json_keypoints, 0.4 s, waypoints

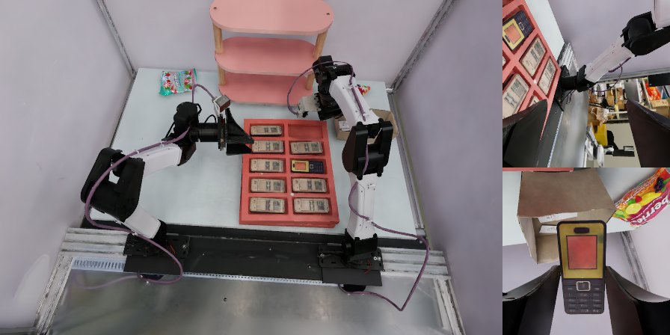R 498 -289 149, 31 -34 -89, 94 23 24, 49. L 267 35 225, 11 -99 -6, -23 -8 97, 86. Camera -199 10 946, 47 1 -88, 6 -100 2
{"right": {"points": [461.0, -247.7, 255.1, 465.2, -296.9, 140.5, 530.0, -281.1, 156.6]}, "left": {"points": [253.8, 153.9, 232.3, 254.7, 30.4, 276.4, 279.0, 39.3, 173.7]}}

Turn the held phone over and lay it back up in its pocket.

{"right": {"points": [461.5, -245.0, 257.0, 482.9, -293.8, 148.8, 507.4, -287.6, 153.9]}, "left": {"points": [253.7, 153.7, 232.4, 254.5, 30.2, 276.6, 278.9, 39.1, 173.6]}}
